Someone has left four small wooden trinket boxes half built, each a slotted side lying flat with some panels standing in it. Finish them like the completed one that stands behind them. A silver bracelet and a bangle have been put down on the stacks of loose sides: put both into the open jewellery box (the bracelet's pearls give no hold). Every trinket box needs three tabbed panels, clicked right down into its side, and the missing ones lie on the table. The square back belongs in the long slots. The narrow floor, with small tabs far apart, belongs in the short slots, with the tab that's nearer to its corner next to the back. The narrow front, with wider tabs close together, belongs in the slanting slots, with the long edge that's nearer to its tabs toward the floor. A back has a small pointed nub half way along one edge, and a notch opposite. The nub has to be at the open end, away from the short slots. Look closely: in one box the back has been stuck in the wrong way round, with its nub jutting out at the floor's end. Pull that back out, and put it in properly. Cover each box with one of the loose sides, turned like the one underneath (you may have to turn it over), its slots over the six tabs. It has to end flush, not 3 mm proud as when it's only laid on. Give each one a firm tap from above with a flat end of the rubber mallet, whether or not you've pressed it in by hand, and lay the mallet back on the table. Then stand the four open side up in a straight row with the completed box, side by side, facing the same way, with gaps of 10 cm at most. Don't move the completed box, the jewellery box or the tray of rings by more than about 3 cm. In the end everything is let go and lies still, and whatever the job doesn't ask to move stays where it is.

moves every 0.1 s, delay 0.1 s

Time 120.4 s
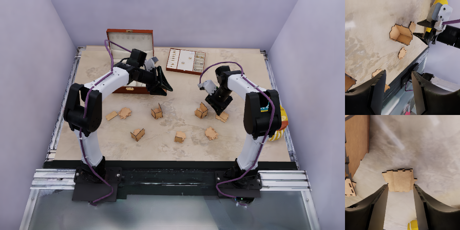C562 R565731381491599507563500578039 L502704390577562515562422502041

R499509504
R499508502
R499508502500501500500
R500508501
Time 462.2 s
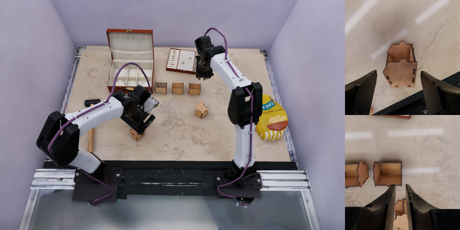C562 R542710416505589546600497496016 L465725354513597519576502435069

L502500501
hold
hold
hold
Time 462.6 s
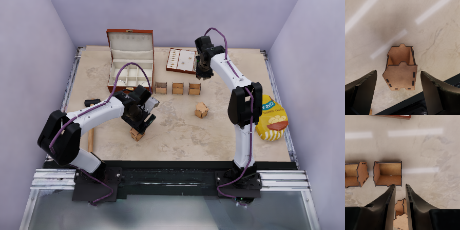C562 R542710416505589546600497496016 L465725355514597520576502435069

L500500500500500501460
L500500500500500501460
L500500500500500500460
L500500500500501500460
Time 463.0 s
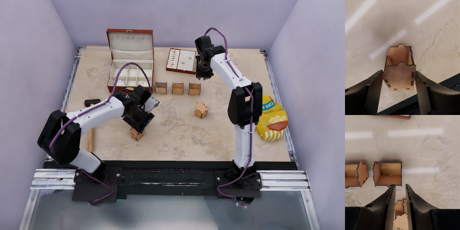C562 R542710416505589546600497496016 L465725355514597519577502436051

L500500500500501500460
L500500500500501500460
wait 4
R491499489495494507509 L498492497499500501490
R481496478490488513509 L496485494498501502490
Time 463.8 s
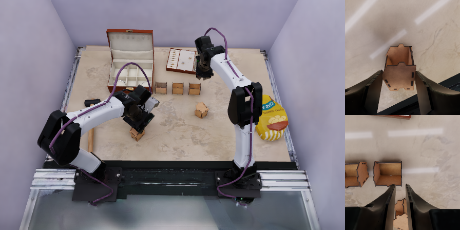C562 R542710416504589545600497496017 L465725355514597519577502436051

R466484459484479524506 L504472499501502498490
R458470443480471532500 L513459506504503493490
R453451435480467540500 L532446521514506483490
R451432432482466546500 L545437530521508475490
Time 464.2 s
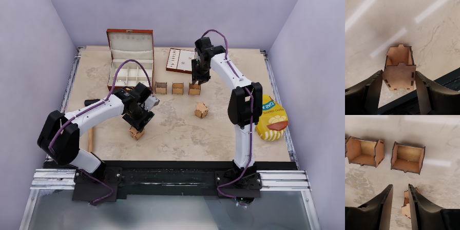C562 R533711407480593530598517512024 L466721356515597520576502435051

R454421435487468549500 L554431533525511470490
R456418437489470551500 L560425537528512467490
R462430443492475546500 L557428536527512469490
R467441450493479541500 L552432532526511471490
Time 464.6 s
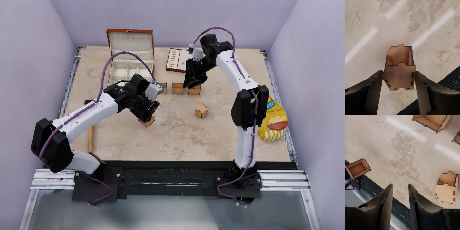C562 R519696393439579507576556532024 L479706364537586536571498430051

R472464463496486528500 L543441525522510476490
R474482475498491518500 L536447520519508480490
R478493485500495510500 L529453516516507484490
R480496487500497507500 L524457513514506486490
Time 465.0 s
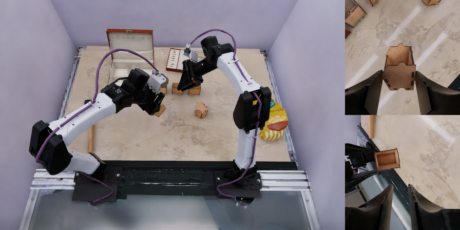C562 R511690385423563495558573536024 L488697371553573544566498425051

R487494488499498505500 L519462510512505488490
R492492488498499505500 L515467508510504490490
R496488490499500505500 L513469506509503491490
R498488490499500505500 L512471505508503492490
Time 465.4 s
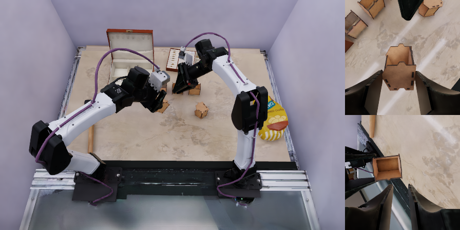C562 R507692383422563494556574538024 L491694373557568546565498424051

R499486490499499504500 L511471504508503492490
R499484490499499505500 L511471504508503492490
R499483490500499505500 L510473504507502493490
R499483490499499505500 L507479503505502494490
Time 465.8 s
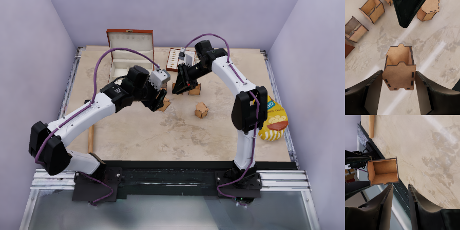C562 R507693383422563494556574537024 L492690373559565548563499423051

R499484491499499504500 L504490502503501497490
R499489493499499503500
R499496495 L498506499
R500501497 L498506499
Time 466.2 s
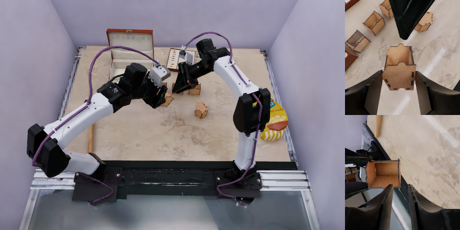C562 R507688382420559494553575539024 L494685374563559550562499422051

R500503498 L498506499
R501503498 L498506499
R501503499 L498506499
R500503500 L498506499
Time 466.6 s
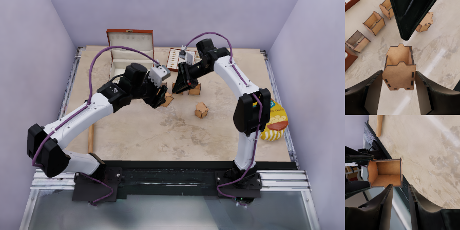C562 R507688381420559493553576538024 L494685374563559550562499422051

R500503500 L498506499
R500503501 L498506499
R500503501 L498506499
R500503501 L498506499
R500503501 L498505499
